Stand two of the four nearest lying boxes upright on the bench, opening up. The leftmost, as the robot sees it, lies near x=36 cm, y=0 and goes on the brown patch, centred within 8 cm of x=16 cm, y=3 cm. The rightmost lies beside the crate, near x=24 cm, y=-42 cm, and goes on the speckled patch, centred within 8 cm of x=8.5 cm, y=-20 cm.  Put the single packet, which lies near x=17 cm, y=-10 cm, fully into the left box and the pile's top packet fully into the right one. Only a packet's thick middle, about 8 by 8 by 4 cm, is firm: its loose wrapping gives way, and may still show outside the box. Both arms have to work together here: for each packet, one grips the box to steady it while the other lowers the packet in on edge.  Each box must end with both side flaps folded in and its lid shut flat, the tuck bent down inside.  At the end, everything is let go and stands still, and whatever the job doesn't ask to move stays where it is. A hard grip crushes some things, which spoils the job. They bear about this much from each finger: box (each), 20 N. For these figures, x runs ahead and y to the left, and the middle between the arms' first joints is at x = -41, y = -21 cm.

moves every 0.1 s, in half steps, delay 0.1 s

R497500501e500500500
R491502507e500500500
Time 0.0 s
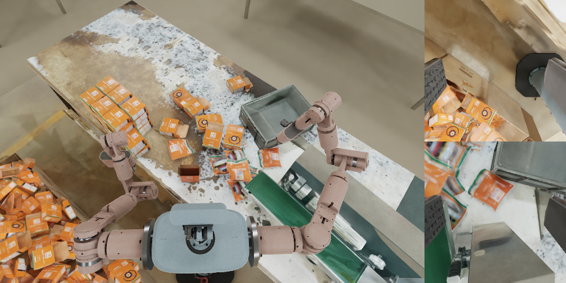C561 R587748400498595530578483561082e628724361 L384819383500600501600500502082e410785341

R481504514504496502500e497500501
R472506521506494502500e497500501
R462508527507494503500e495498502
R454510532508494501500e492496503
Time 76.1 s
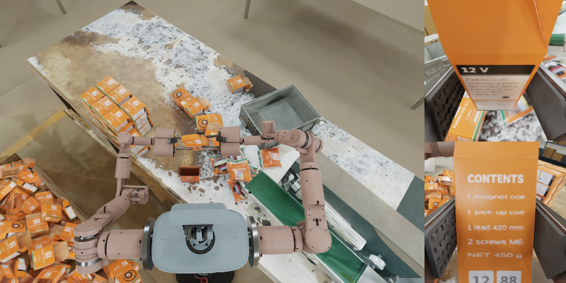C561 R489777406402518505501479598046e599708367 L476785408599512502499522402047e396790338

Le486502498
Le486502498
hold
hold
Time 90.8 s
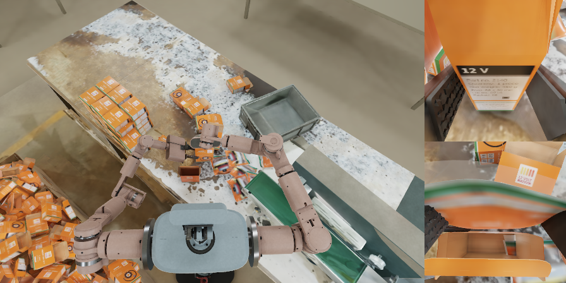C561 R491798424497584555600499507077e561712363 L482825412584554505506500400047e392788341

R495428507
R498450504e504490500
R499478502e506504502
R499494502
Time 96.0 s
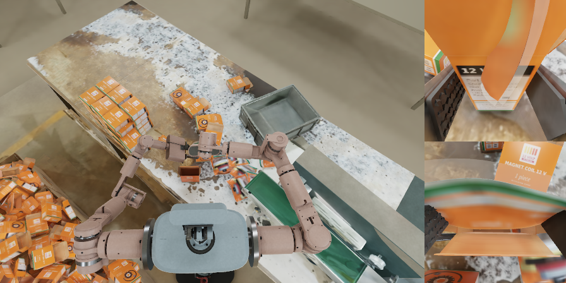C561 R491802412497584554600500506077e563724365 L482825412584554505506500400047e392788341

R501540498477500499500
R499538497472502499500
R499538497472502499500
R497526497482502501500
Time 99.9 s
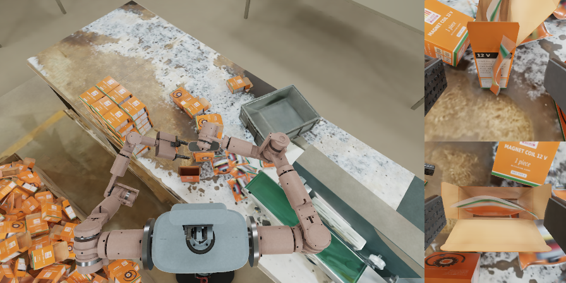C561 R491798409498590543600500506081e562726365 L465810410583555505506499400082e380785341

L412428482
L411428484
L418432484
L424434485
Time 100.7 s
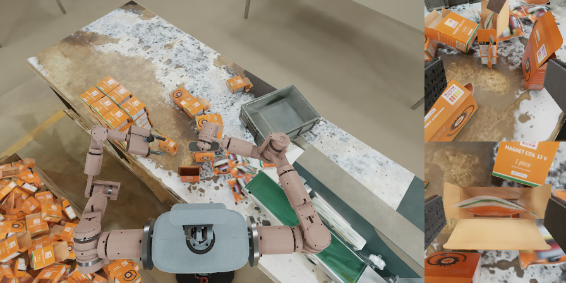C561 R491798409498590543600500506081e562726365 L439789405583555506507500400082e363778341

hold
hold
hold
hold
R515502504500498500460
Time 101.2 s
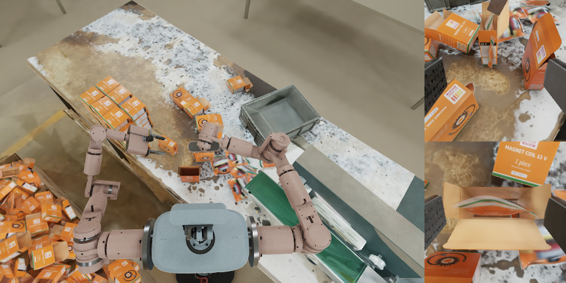C561 R491798409498590543600500506081e563727365 L439788405583555506507500400082e363778341

R527504507500496500460
R542506514500496500460
R550506515500496500460
R556508517500496500470
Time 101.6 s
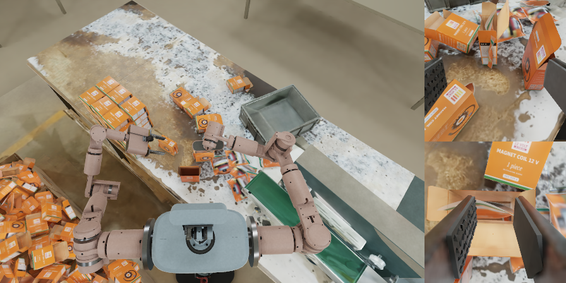C561 R498799412496590544600500508011e571727367 L439788405583555506507500400082e363778341

R556508515500496500488
R551506513
R548506514500498500500
R535506510
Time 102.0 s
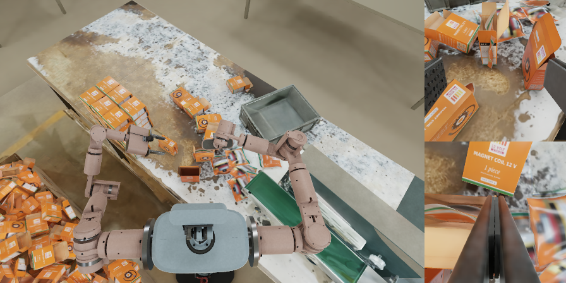C561 R507800414495590544599500511000e580728369 L439788405583555506507500400082e363778341

R525504508501498498500
R514518504
R508534501
R501538498
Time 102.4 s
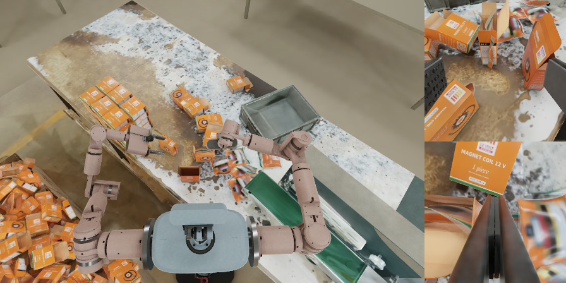C561 R512803415495590544599500512000e585729369 L439788405583555506507500400082e363778341

R494532499
R471518496
R450508494
R452512495e454496496
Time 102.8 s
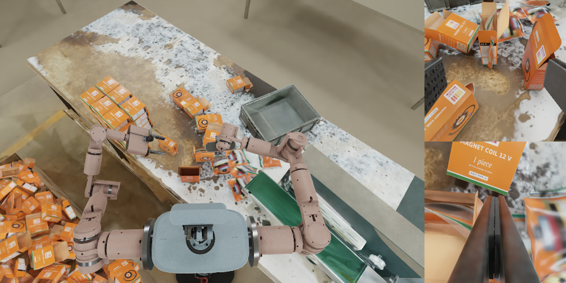C561 R507808415495590544599499512000e581732369 L439788405583555506507500400082e363778341

R460520496e463500495
R468520497
R473522497
R484518497
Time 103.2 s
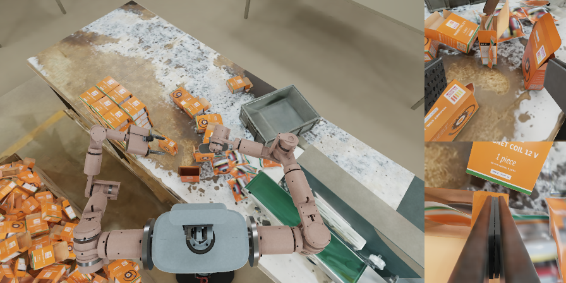C561 R501812415495590543599500512000e575733368 L439788405583555506507500400082e363778341

R493514497
R496506498
hold
R489476500500482500500
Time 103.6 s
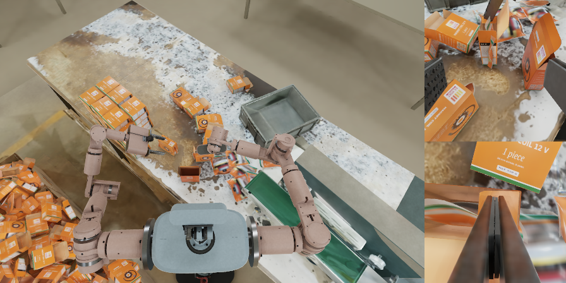C561 R499814414495590543599500513000e573734368 L439788405583555506507500400082e363778341

R481450498500464500500
R459438500499460502500
R435440498499460502500
R411462495501478503500
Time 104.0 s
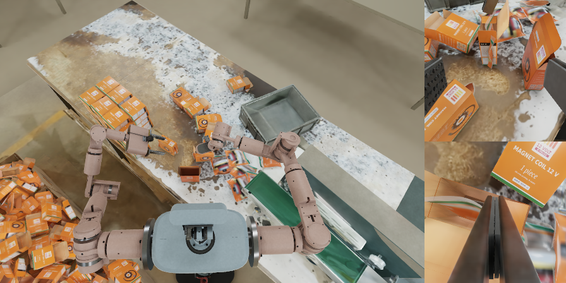C561 R491804414483590540591498541000e571730367 L439788405583555506507500400082e363778341

R396482495
R400494490
R409500489
R447516492
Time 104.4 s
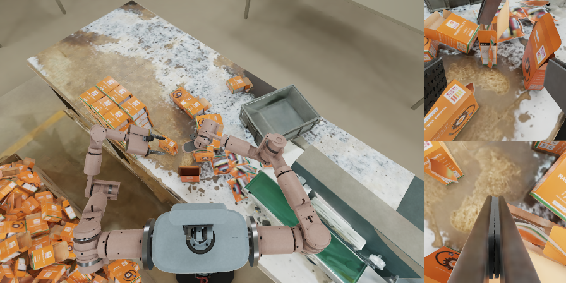C561 R472802413482590540590499543000e558729364 L439788405583555506507500400082e363778341

R479532493
R499534497
R507530499
R529520499
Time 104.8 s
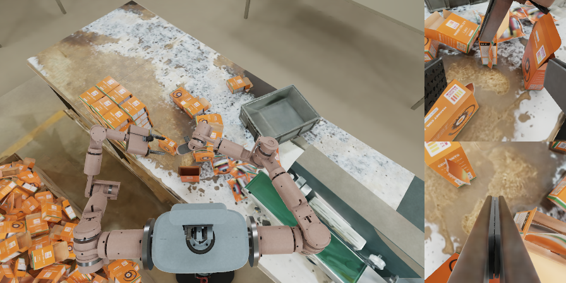C561 R469807412481590539590500543000e553731362 L439788405583555506507500400082e363778341

R549510502
R551512507
R541518505
R530522502
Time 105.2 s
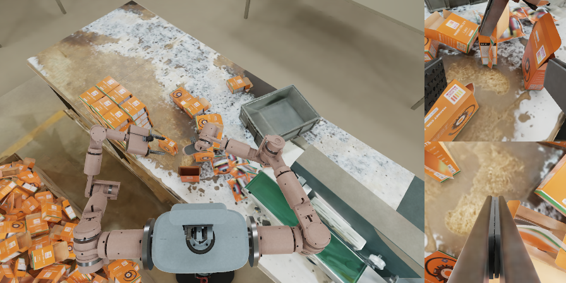C561 R478810413481590540590500543000e562733365 L439788405583555506507500400082e363778341

R525524502
R516518503
R508514501
R503508499
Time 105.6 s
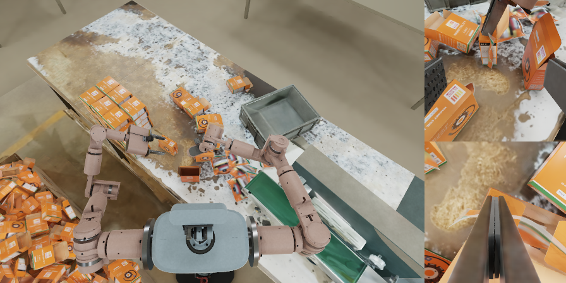C561 R481813413481590540590500543000e566735366 L439788405583555506507500400082e363778341

hold
R514470497492508503500
R529438493484514506500
R543410486478520510500
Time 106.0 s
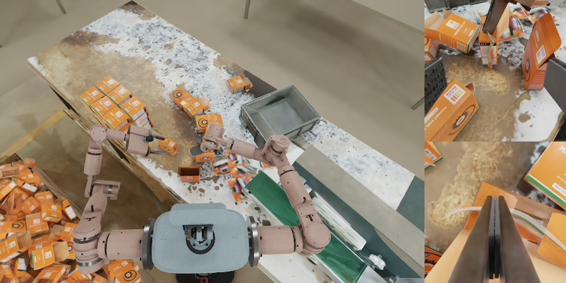C561 R485809412482592536592504538000e569733367 L439788405583555506507500400082e363778341

R551398476472526514500
R545436445464534517500
R537476414456542521500
R522528433472524514500
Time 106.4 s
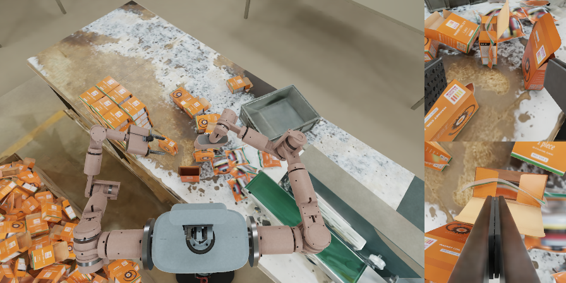C561 R493796400476596516597523510000e579729369 L439788405583555506507500400082e363778341

R508564466489506506500
R505562483
R502544490
R500516515
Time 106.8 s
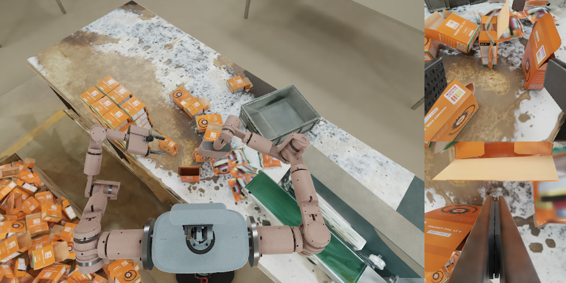C561 R494805395473596512596526505000e583735369 L439788405583555506507500400082e363778341

R498492536
R497488532
R498490519
R500494511
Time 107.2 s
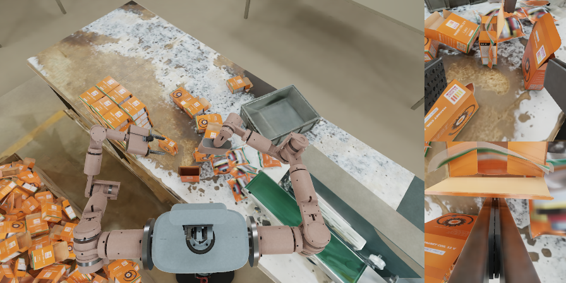C561 R495806401474596512597525505000e582735369 L439788405583555506507500400082e363778341

R499494508
R497478501e499476502
R500462496
R499452506
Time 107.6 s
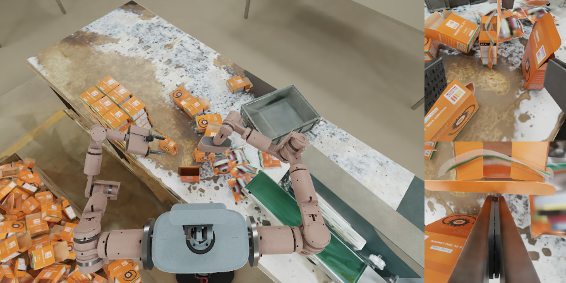C561 R494801402473596512596526505000e581732369 L439788405583555506507500400082e363778341

R499448517
R497470527
R496492535
R499510523
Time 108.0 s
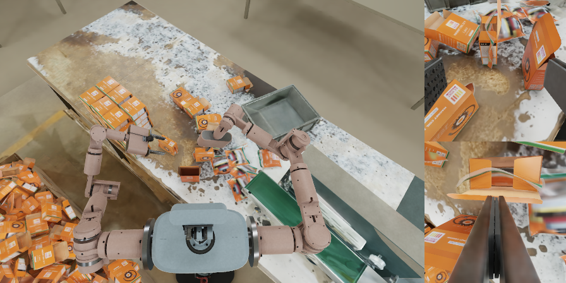C561 R495795407474596512597525506000e580728369 L439788405583555506507500400082e363778341

R499520508
R499528502
R500532500
R500530500
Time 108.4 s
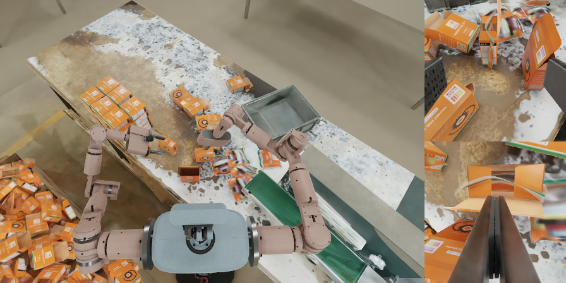C561 R494799408473596512596526505000e579730369 L439788405583555506507500400082e363778341

R500530500
R500520500
R501512498
R498506499
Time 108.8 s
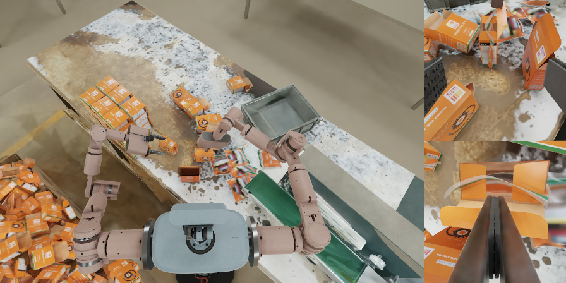C561 R494803408473596512596526505000e579732369 L439788405583555506507500400082e363778341

hold
hold
hold
hold
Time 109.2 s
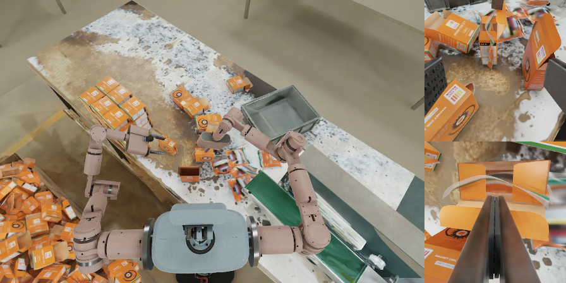C561 R494804408473596512596526505000e579733369 L439788405583555506507500400082e363778341

hold
R500502500
R502504501
hold
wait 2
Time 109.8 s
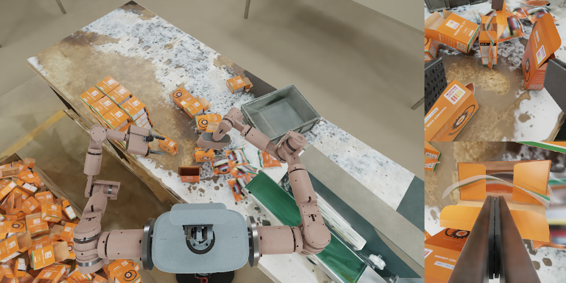C561 R494804408473596512596526505000e579733369 L439788405583555506507500400082e363778341

hold
R501484494
R501468487
R503476453
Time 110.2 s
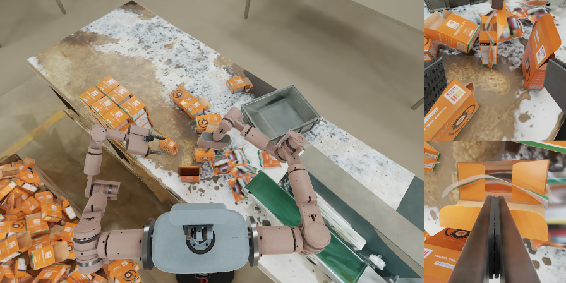C561 R494802407474596512597526505000e580733369 L439788405583555506507500400082e363778341

R504492424
R505520448
R505540478
R500534520
